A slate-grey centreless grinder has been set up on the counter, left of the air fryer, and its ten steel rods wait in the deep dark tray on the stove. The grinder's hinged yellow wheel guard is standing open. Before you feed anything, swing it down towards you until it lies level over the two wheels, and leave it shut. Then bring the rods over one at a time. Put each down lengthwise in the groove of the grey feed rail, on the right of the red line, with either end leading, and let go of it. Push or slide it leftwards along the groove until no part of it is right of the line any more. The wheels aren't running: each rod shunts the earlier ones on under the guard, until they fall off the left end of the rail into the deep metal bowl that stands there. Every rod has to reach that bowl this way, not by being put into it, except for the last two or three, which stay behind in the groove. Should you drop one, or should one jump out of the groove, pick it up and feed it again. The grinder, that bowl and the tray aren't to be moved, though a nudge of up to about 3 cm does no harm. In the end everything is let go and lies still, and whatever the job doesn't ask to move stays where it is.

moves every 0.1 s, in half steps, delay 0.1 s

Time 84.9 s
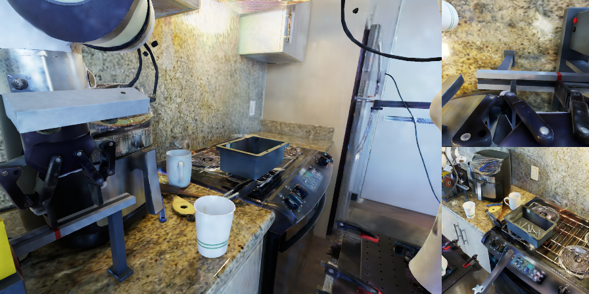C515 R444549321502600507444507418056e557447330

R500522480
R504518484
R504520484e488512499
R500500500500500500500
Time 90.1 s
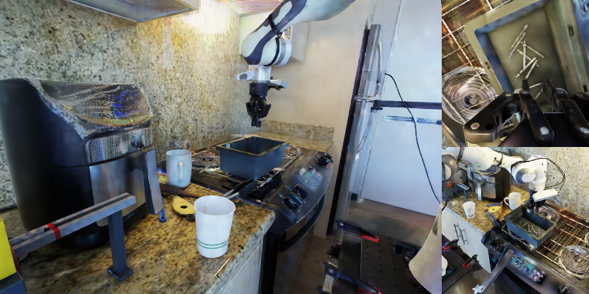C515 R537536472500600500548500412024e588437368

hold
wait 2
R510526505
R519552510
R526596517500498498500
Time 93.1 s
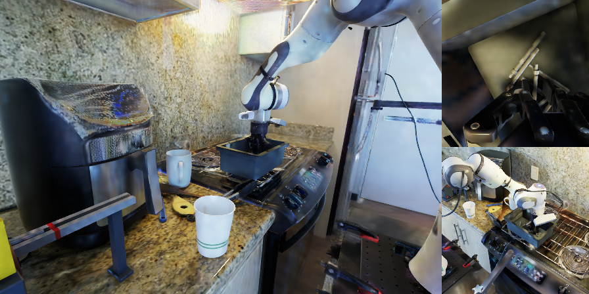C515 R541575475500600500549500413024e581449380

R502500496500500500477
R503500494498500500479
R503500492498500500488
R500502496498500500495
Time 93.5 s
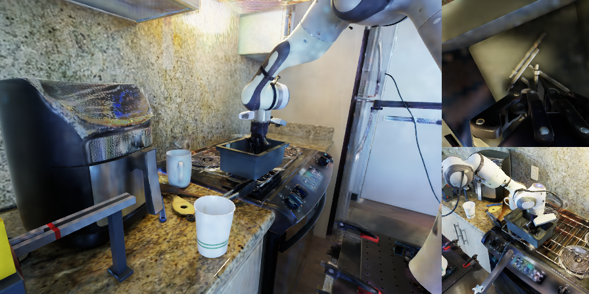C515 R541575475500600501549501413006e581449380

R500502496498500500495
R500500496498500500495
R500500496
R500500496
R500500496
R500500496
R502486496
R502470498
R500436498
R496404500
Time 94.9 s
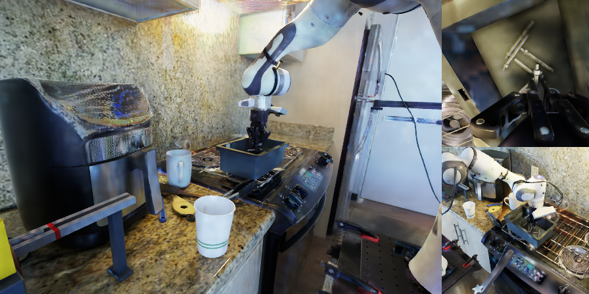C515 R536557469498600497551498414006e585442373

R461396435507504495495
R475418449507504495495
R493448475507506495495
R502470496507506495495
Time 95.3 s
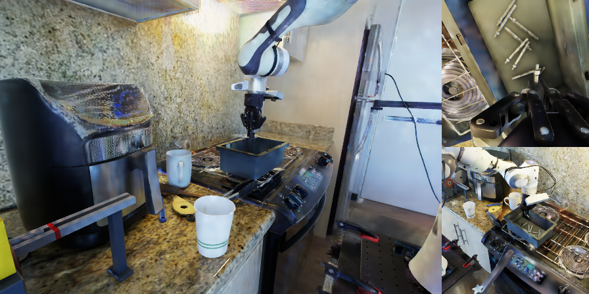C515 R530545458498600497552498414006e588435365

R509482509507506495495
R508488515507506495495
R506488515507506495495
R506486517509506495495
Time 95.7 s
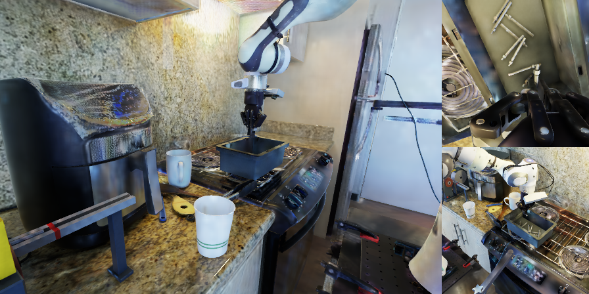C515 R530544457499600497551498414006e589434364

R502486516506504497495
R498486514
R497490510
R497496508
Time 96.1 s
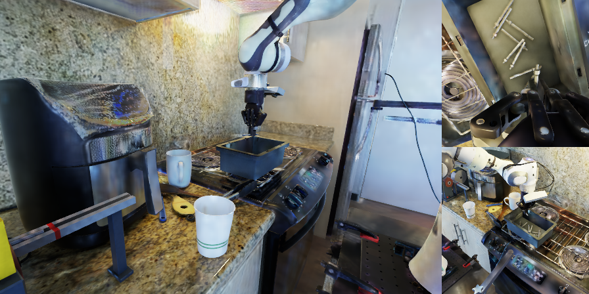C515 R531542459500600499549499413006e589434363

R497500506
R500502504
R500502504
R500504504
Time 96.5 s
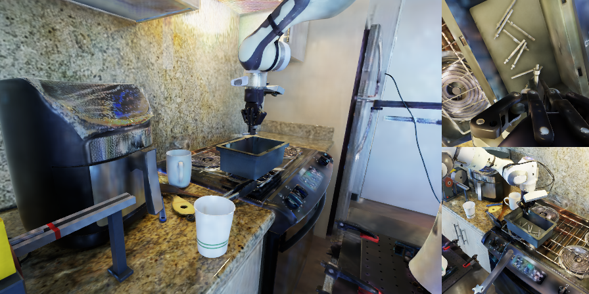C515 R531542459500600500549500413006e589434363

R498504502
R498504502
R498504502
R498504502
R498504502
R498504502
R498504502
R498502504
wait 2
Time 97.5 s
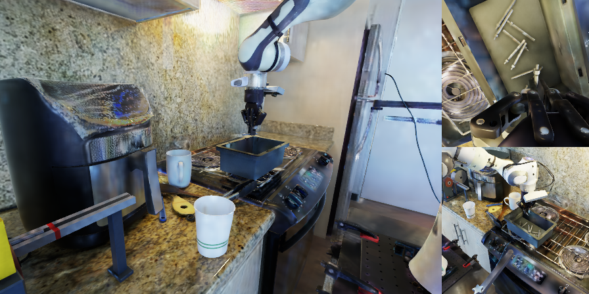C515 R531543459501600500549499413006e589434363

hold
hold
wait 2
R492498481500510500495
R484498464500520500495
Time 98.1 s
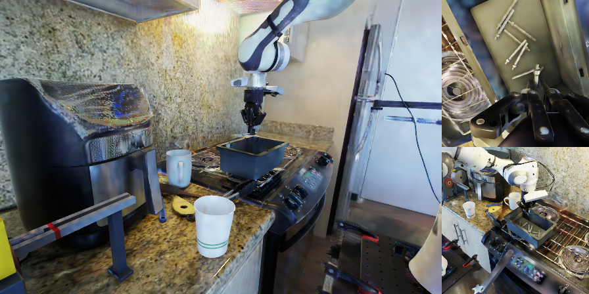C515 R530542459501600500549500413006e589434363

R466494424500544500495
R452492388500562500495
R440486349502582500495
R437480324502592500495
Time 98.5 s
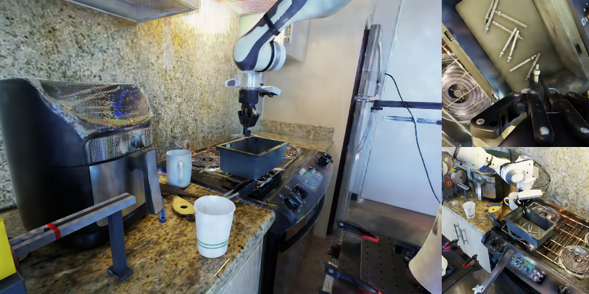C515 R522543449501600499524499403006e588433359

R436476310502600502495
R441474304502604502495
R445474307502606502495
R448476311502606500495
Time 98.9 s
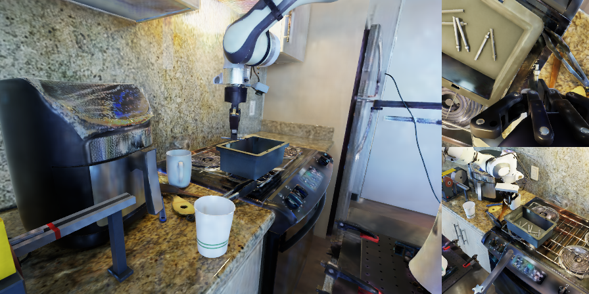C515 R508541422501600499474499404006e590429350

R448478315502606500495
R447480319502606500495
R447482321502608500495
R447482325502608498495
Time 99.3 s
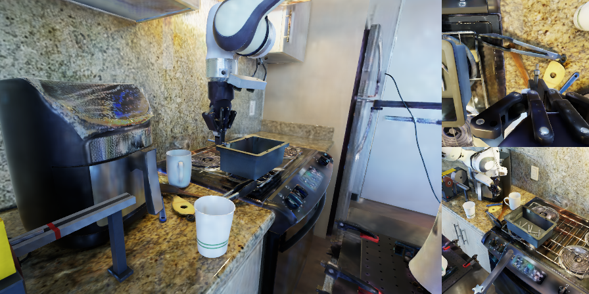C515 R495538395500600499428499431006e593427343

R442484327502606498495
R440486331502606498495
R431490338502602498495
R420492344502600498495
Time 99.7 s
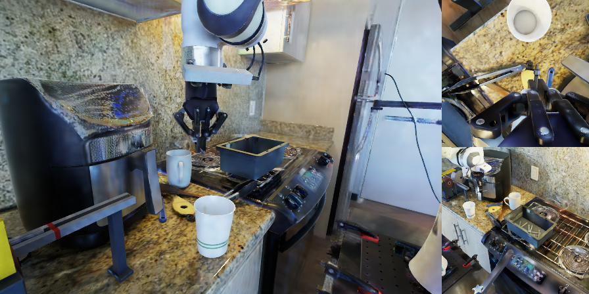C515 R484537368500600499403499477006e591427338

R403502355502596498495
R390512361502592496495
R377526370501586494495
R369534377501580494495
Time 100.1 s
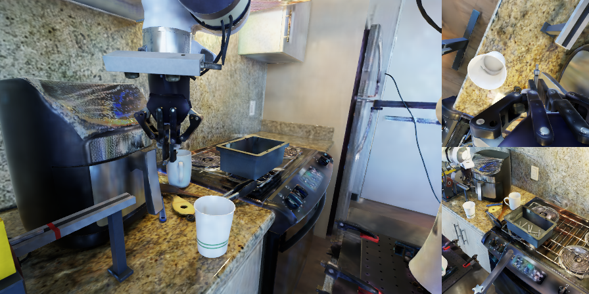C515 R469536345497600500403498523006e583430335

R377536392499570492495
R388536405499560492495
R419532433501542492495
R445528454501526492495
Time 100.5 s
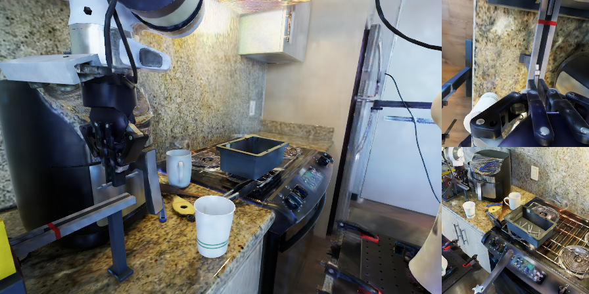C515 R452541329498600499414498551006e569437333

R469524470501514494495
R482518480501508494495
R491514487501506494495
R497510488501504494495
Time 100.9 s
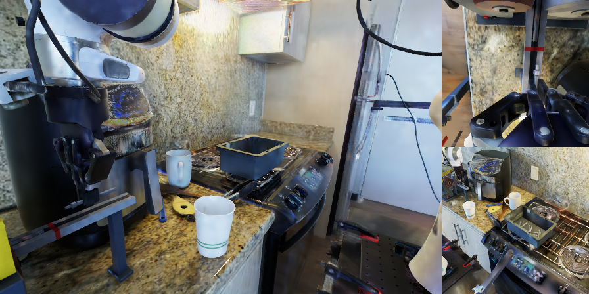C515 R446545325498600499417499555006e563442331

R503506490501504494495
R507502493503504494495
R509500495503502494495
R510498497501502494495
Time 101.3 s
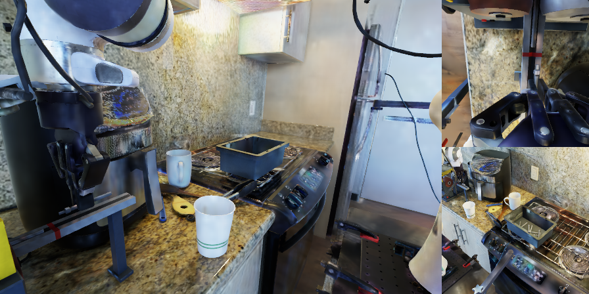C515 R445546324498600499417499555006e561443331

R510498497501502494495
R512498497501502494495
R510498497
R506500497
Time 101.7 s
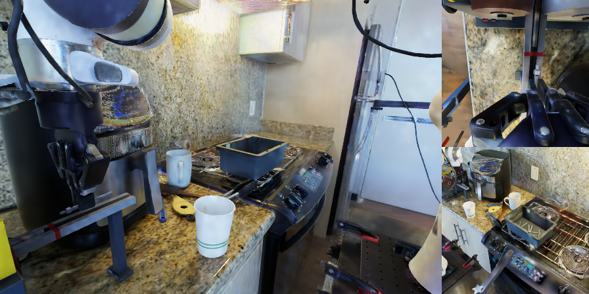C515 R446546324500600500417500556006e561443331

hold
hold
hold
hold
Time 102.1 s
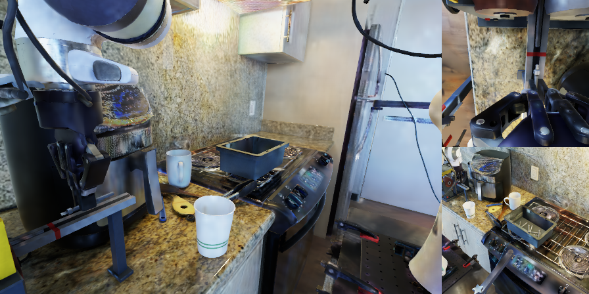C515 R447546323501600500417501556006e561443331

hold
R500506502
R500514502
R500514502500500500514
R498510502500500502512
R498506500500500502512
R496502500
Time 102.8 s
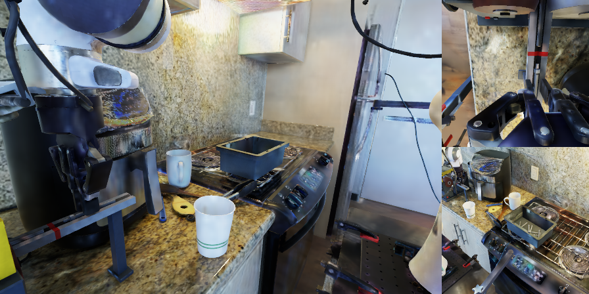C515 R447548324502600500417501556018e561444331

R496500500
R496500500
R496500500
hold
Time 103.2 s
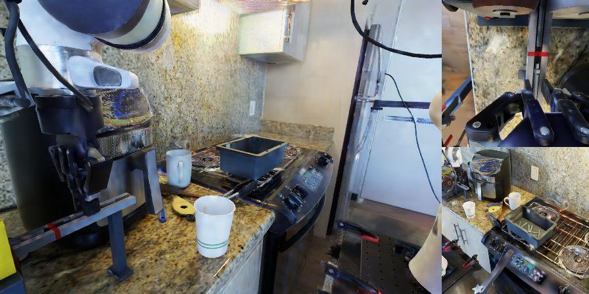C515 R447548324501600500417501556018e560444331

hold
hold
hold
R504492502500500500538
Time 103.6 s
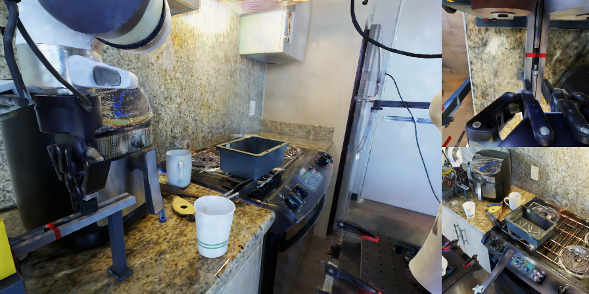C515 R446547324501600500417501556018e561444331

R506482505500500500538
R518474520500474498536
R528468537502446498527
R548468560502406496518
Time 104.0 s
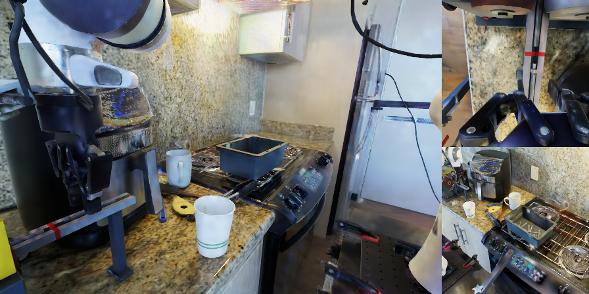C515 R446547325500600500413500549046e561443332

R564472575503380492510
R564478559503402492500
R570484562503390490500
R572488558503382490500
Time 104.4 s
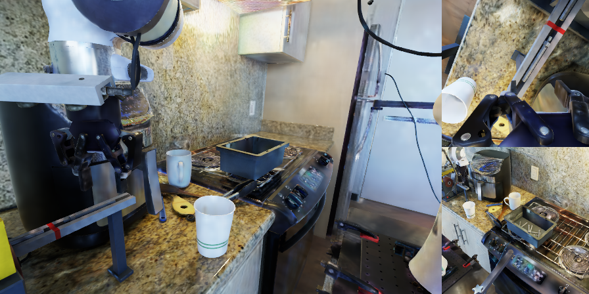C515 R450544336501600502400501500056e565440336

R563490545501400490500
R563494547501392490500
R559498547501378490500
R554502540501388490500
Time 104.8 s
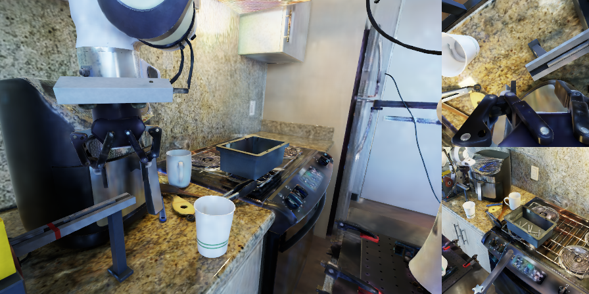C515 R456545343503600504415504447056e568438338

R547504533501406492500
R534504518501440494500
R522504504500464498500
R513504495502480498500
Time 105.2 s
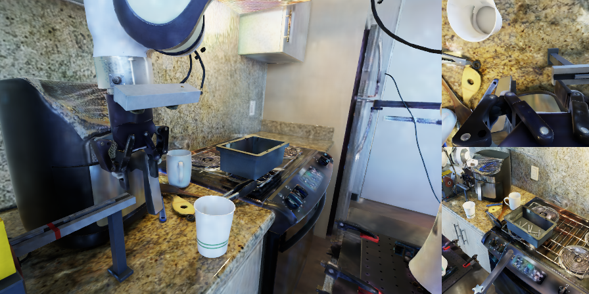C515 R460547347505600505439507421056e569437340

R507504491502488500500
R503504488500490500500
R501506488500492500500
R497508488500494500500
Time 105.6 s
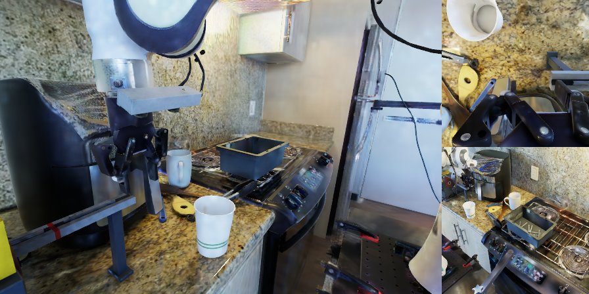C515 R460548345504600506442507419056e569437340

R495510487
R493510487
R491510487
R493508489
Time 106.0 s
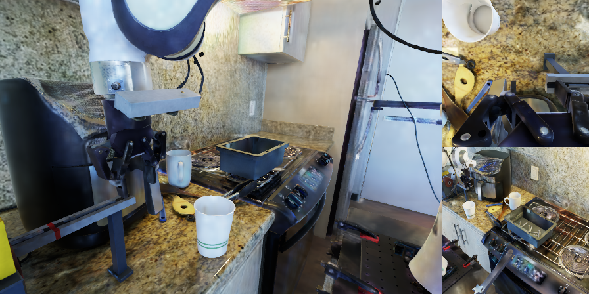C515 R460549343504600505443507418056e569438340

R493504493
R494504495
R494504497
R494504497
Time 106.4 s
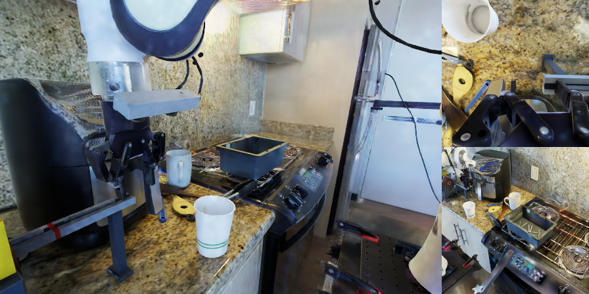C515 R459549342504600505443507418056e568438339

R494504497
R494504499
R496504502
R498504504
R502504504
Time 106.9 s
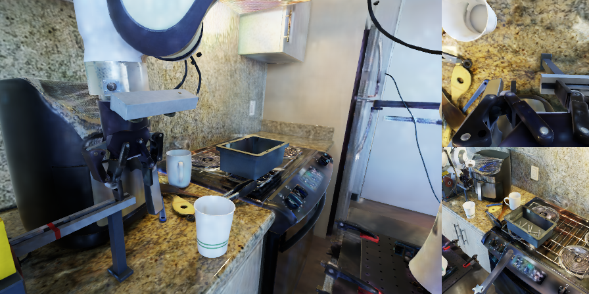C515 R458549341503600506444507418056e568438339

R502504504
R504504504
R504504504
R502506500
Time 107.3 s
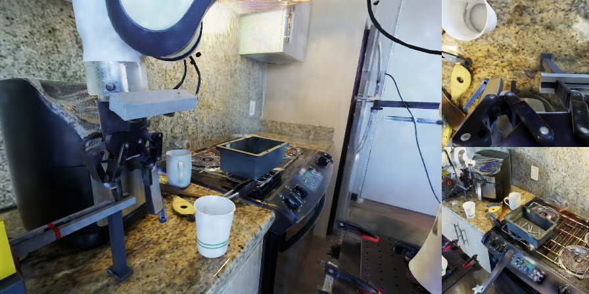C515 R458549341503600506444507418056e568438339

R498508498
R495508489
R492508483
R490510477
R489504473
R489506469
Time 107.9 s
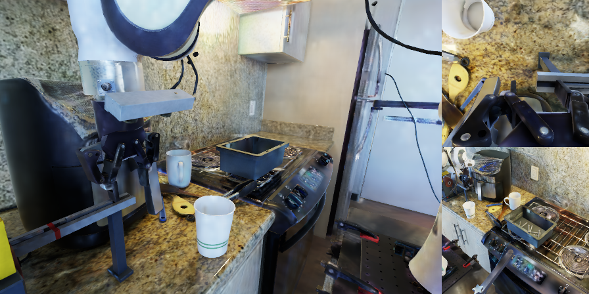C515 R457549340503600506444507417056e567439338

R489502469
R489504469
R489500469
R489502469
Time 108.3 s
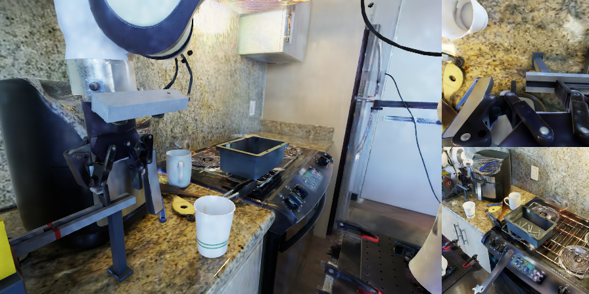C515 R454549336503600506444507417056e565440337

R489504469
R489504469
R489506471
R487508468
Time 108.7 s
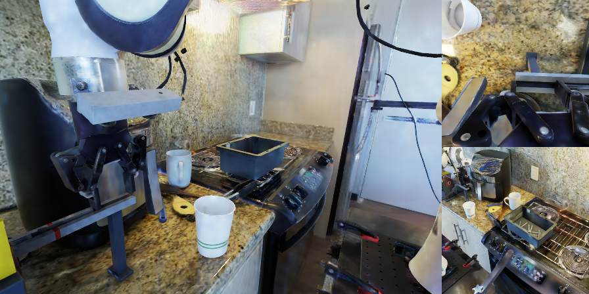C515 R452549333503600506444507417056e563441337

R485508468
R486508466
R486508466
R488512466
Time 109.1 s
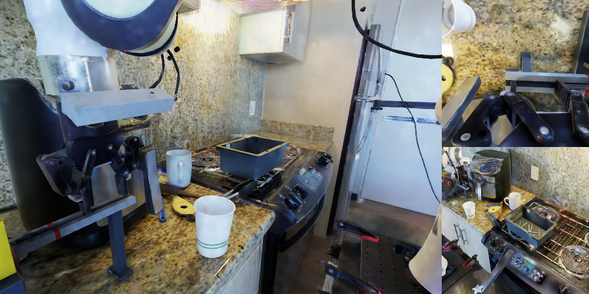C515 R450549330503600507444507417056e562443336

R488514466
R488514466
R486510464
R486506464
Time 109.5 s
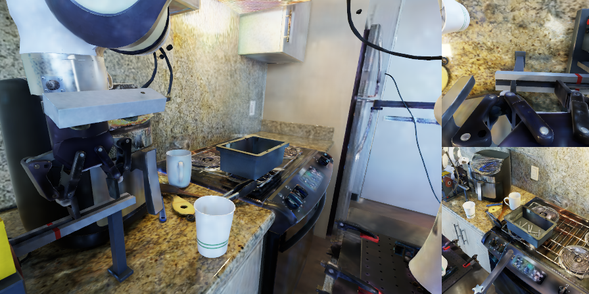C515 R448549327503600507444507417056e560445335

R486504464
R488500464
R489502469
R491500473
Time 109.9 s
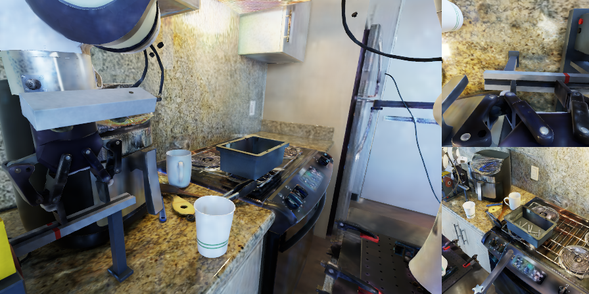C515 R446549323503600507444507417056e558446334

R491500473
R493502473
R493502475
R496502479
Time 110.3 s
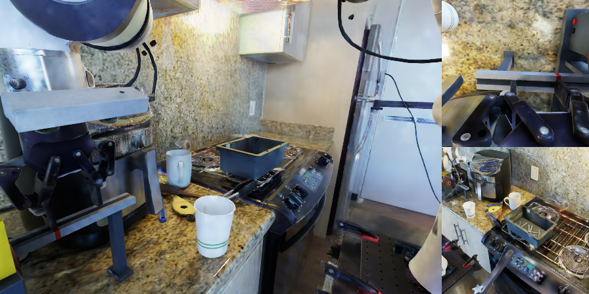C515 R444549321503600507444507417056e556448333

R498504484
R502504486
R501506488
R500500500500500500500
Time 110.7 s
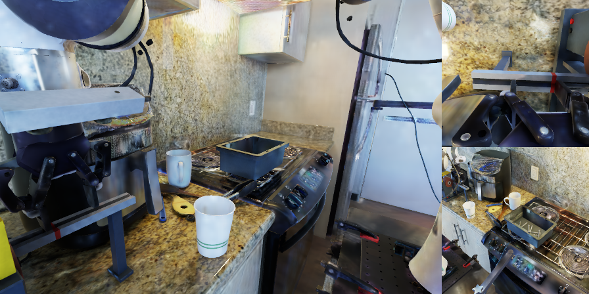C515 R443549320503600507444507417056e556448332

hold
hold
hold
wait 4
R502486502
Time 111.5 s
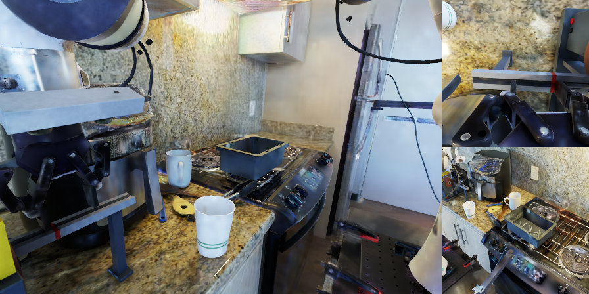C515 R443549320503600507444508417056e556448333

R504470502
R518448518
R533428532
R570426562
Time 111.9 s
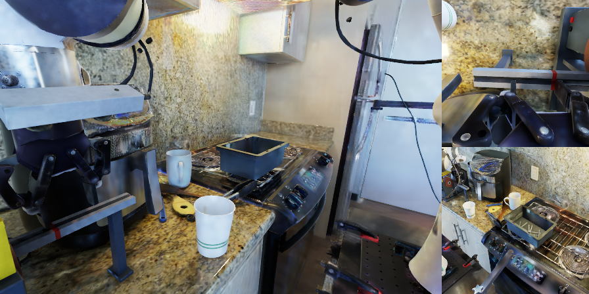C515 R443547322503600507443507418056e557447334

R603428588
R639440608498498500500
R660452616
R666460623494498503500
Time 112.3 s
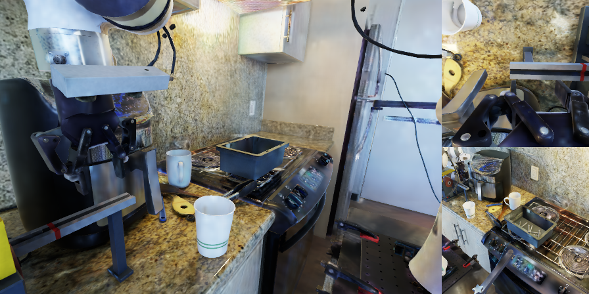C515 R454540337504600508442509419056e566440337

R665466627494498503500
R657470632493498505468
R646474637493498507468
R632478639493500507470
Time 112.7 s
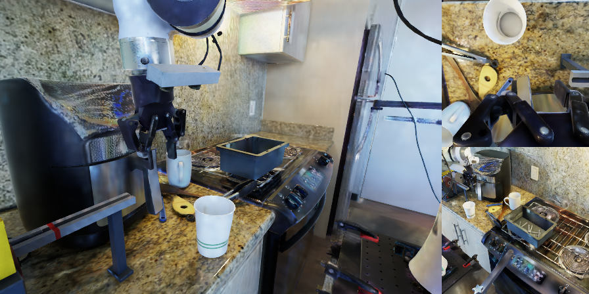C515 R473538359505600507442509419044e581431340

R621480642493500507479
R609482643493500507488
R597484643493498509500
R589486644493498509500
